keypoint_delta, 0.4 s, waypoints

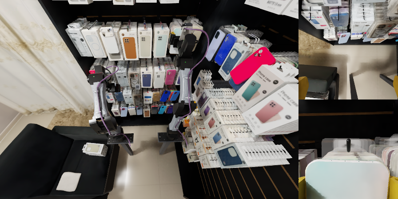R 197 246 713, -4 -29 96, 100 0 4, 80. L -278 568 520, -1 88 48, 100 -2 5, 93. Camera 1181, 1 80 61, 100 -2 0

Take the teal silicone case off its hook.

R500486500510501501490501500 L500500500
